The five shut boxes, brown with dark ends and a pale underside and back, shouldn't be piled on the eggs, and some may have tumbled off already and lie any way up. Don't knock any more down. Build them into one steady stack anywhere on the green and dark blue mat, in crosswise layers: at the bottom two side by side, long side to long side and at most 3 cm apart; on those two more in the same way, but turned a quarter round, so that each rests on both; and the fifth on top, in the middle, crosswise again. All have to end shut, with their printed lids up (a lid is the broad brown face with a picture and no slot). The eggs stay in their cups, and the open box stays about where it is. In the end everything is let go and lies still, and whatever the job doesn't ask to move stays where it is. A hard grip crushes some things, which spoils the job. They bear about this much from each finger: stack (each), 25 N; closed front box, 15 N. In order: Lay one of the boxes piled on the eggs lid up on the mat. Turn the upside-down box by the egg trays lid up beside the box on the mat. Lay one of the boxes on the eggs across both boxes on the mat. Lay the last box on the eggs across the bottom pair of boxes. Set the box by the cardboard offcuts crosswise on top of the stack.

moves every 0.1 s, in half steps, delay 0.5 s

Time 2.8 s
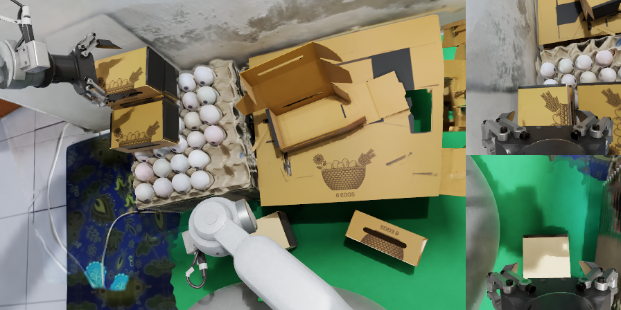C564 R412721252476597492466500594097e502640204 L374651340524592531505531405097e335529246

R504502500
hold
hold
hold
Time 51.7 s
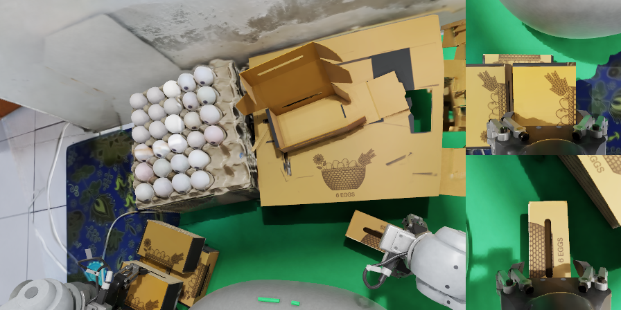C564 R496726251476597511541500591079e569592205 L353711224501600500468500405087e304578172

hold
hold
L500506500
L500512500
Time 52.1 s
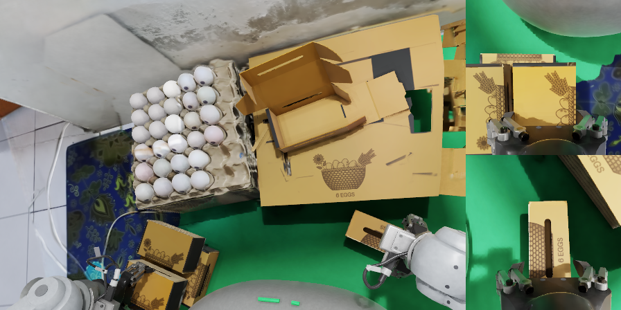C564 R496726251476597511541500591079e569592205 L353714224501600500469500405087e306584169

L500514500e521536464
L500514500e526544453
L502512500
L496510500
L498510502e525532466
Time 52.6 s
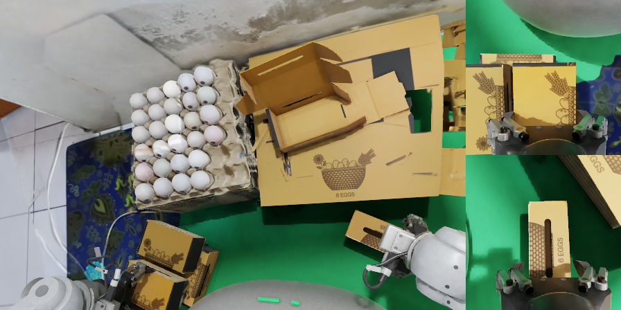C564 R496726251476597511541500591079e569592205 L353715224501600500469500405087e308586167

L500512502e532542457
L502510502
L496510502
L498506504e516518482
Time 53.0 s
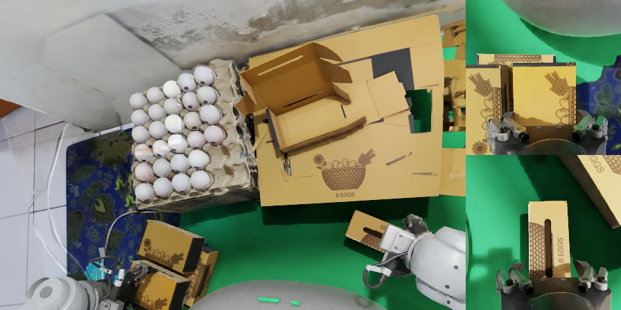C564 R496726251476597511541500591079e569592205 L353717224501600499469500405087e311592161

Le514516483
hold
hold
hold
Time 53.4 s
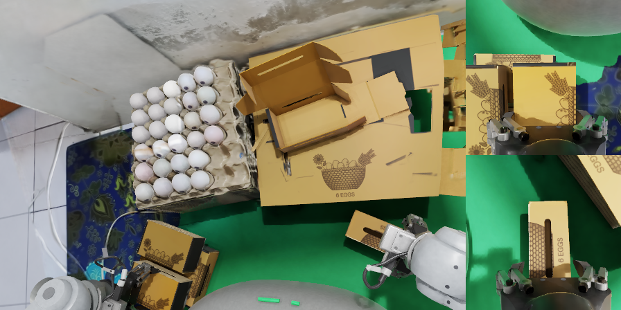C564 R496726251476597511541500591079e569592205 L353719223501600499469500405087e315596157

hold
R500500500500498500495 L500500500500500500514
R500500500500498500495 L500500500500500500510
R500500500500500500493 L500500500500500500508
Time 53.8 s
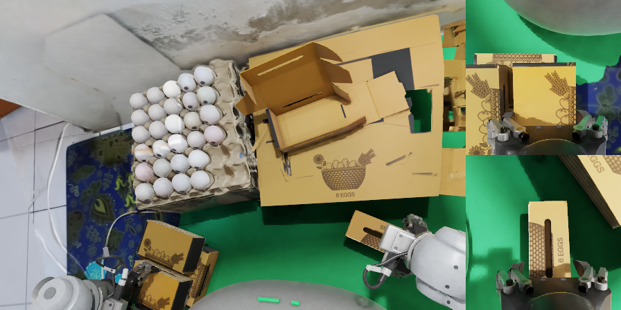C564 R496726251476597511541500591079e569592205 L353720224501600499469500405087e316598155

R500502498500500500493
R500500500500500500493
R500500500500500500493
R500500500500500500493
R500500500500500500493
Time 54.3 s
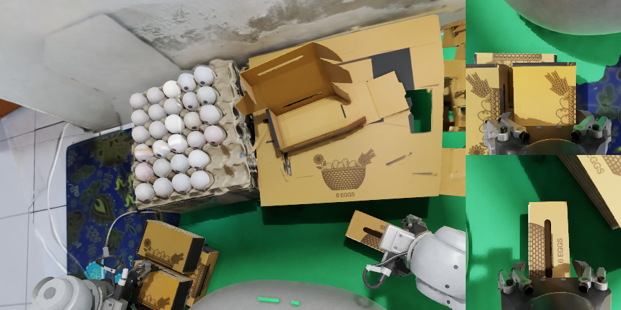C564 R496726252476597511541500591074e569592205 L353720224501600499469500405095e316598155

R500500500500500500493
R500500500500500500493
R500500500500500500493
R500500500500500500495
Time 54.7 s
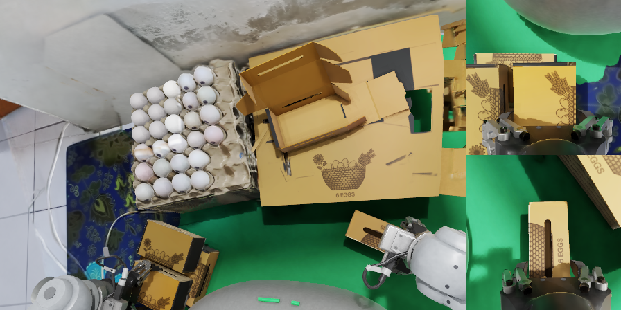C564 R496726251476597511541500591064e569592205 L353720224501600499469500405096e316598155

R500500500500500500495
R500480498500500500506
R502458498
R501430484496502502500 L498478500e510502479
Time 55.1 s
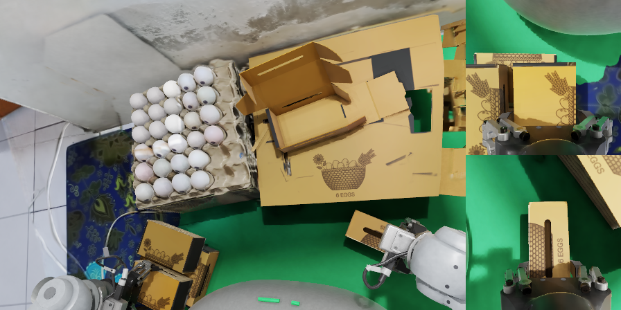C564 R496726251476597511541500591061e569592205 L353720224501600499469500405096e316598155

R497414470492502505500 L498454500e506490473
R481394472479506512500 L498424502504504496500
R470378481465512517500 L494404503503510494500
R451374515463516517500e486382592 L483380510505522487500
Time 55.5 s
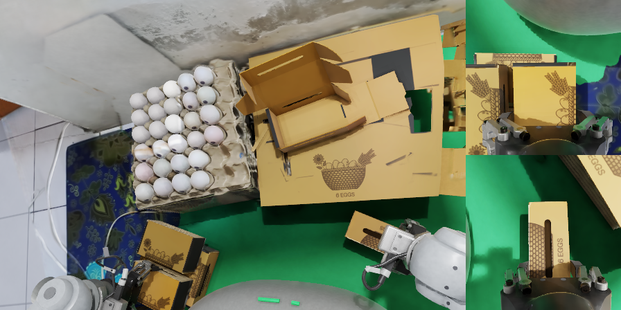C564 R496724251476597511541500591061e570591204 L353720224501600499469500405096e316598155

R443388517461514516500e462380614 L483366516508532481500
R429410513459514514500 L489360529510538481500e482402480
R422420525459518514500 L503362534510540479500e485420491
R402430529461518516500 L531374547508544479500
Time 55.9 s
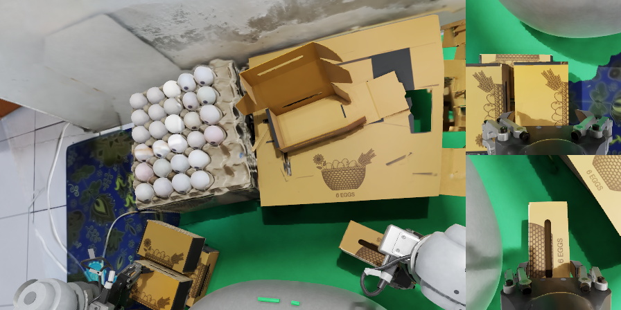C564 R492702245468595496545519587061e573578205 L351707223503600499466501406096e315590150

R397440534465520515500e411448597 L549386554506544479500
R387454521465522515500e413468582 L578416559506542481500
R385464515467524513500 L590444558505538486500e457454619
R375474500467524515500 L592472538499534488500e462448626
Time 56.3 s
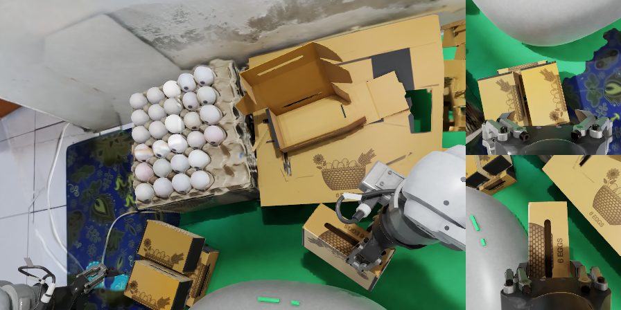C564 R478682248455586477551546573061e567561222 L350682226518598501447510416096e311575146

R369480494470526519500e444532541 L580494523495528492500
R366488480472526519500 L553514505495518494500
R371498470473524517500 L532522499498512496500
R371504456474522519500 L512516495
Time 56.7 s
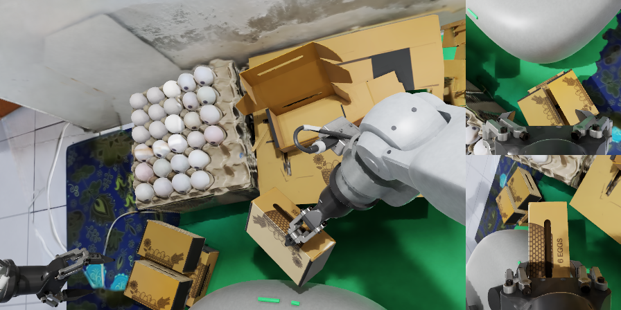C564 R451667254437569464554572543061e550554240 L364661238533594497425524438096e306568159

R371506450476522518500 L506506495
R384510443479520516500e459574510 L502502498
R396510437481516516500
R416510444487510511500
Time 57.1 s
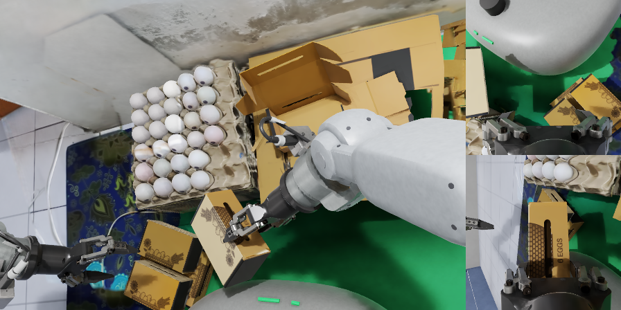C564 R424665251421552466550586515061e540562247 L376662241536593490418527449096e302562176

R431512450493506507500 L502502496
R451506466496504504500e491554487
R465504469e500548482
R483496490
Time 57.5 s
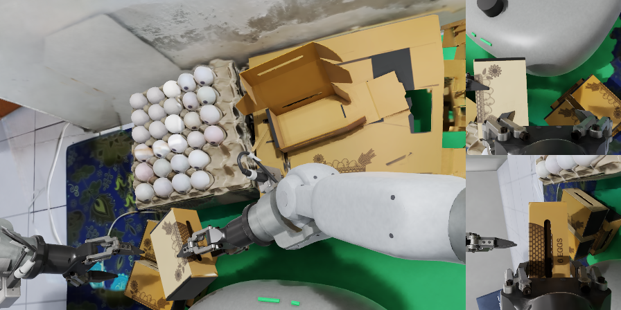C564 R403667243412538472541591497061e533575249 L376662241536593490418526450096e301561178

R494494503
R498496504
hold
hold
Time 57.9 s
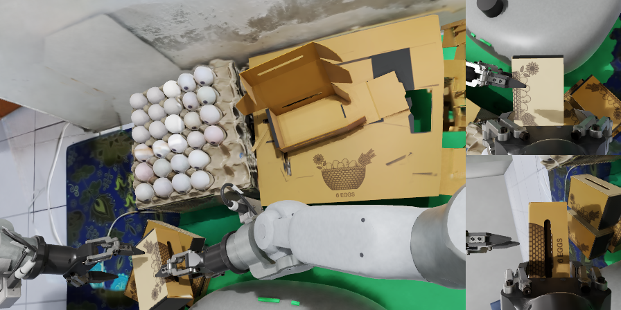C564 R390670233409533474537592490061e528586248 L376662241536593490418526450096e301561178

L502504500
L504510502
L502512500
L500512500498500500500
L502514502
L500510502
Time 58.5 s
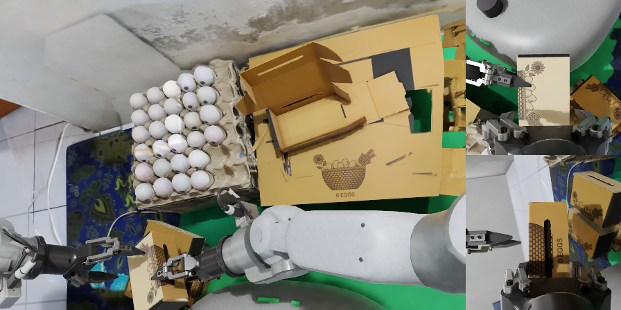C564 R389669233409533474536593490061e528588247 L377663240536593490418527450096e301561179

L500510500
L502512502
L504512500
L502512500
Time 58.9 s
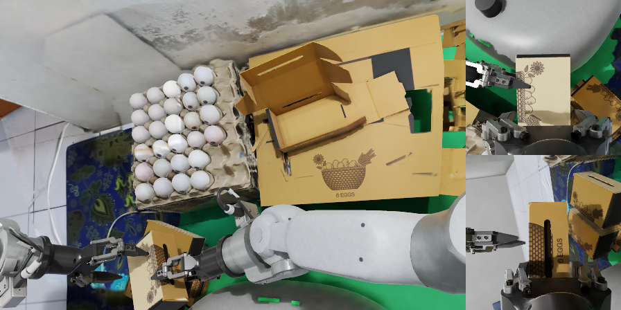C564 R389669233409533474536593490061e528588247 L377665240536592489417527450096e301561181

L502512500
L502512500
L504512500
L504512500
